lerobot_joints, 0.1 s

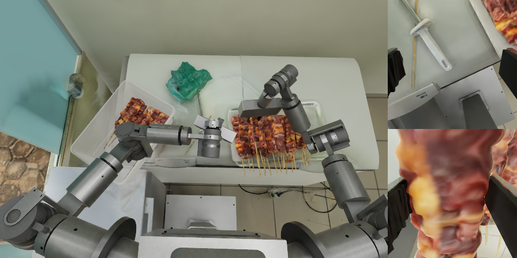R joints 157 -74 -124 -71 39 128 37, 499 -223 230, 0 0 -100, 11 -99 0, 48. L joints 17 103 -9 -69 -56 98 -69, 419 -48 261, 23 -12 -97, -44 -90 0, 69. Camera 72 42 1310, 32 1 -95, 2 -100 0
{"right_j1.pos": 157.2, "right_j2.pos": -74.4, "right_j3.pos": -123.9, "right_j4.pos": -70.8, "right_j5.pos": 39.3, "right_j6.pos": 128.2, "right_j7.pos": 37.1, "right_grip.pos": 50, "left_j1.pos": 17.2, "left_j2.pos": 103.1, "left_j3.pos": -9.3, "left_j4.pos": -69.2, "left_j5.pos": -56.1, "left_j6.pos": 97.9, "left_j7.pos": -68.6, "left_grip.pos": 72}

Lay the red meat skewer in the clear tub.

{"right_j1.pos": 157.8, "right_j2.pos": -76.9, "right_j3.pos": -123.8, "right_j4.pos": -68.2, "right_j5.pos": 37.5, "right_j6.pos": 127.4, "right_j7.pos": 41.0, "right_grip.pos": 42, "left_j1.pos": 17.2, "left_j2.pos": 103.1, "left_j3.pos": -9.3, "left_j4.pos": -69.2, "left_j5.pos": -56.1, "left_j6.pos": 97.9, "left_j7.pos": -68.6, "left_grip.pos": 72}
